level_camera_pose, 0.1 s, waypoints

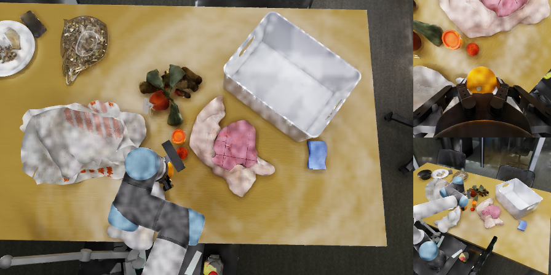R -141 952 50, 2 100 -2, 52 -3 -86, 66. Camera 1050, 1 99 17, 100 -1 0
R465738263502600498552497414066

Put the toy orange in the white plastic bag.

R447727261512599497578489439027
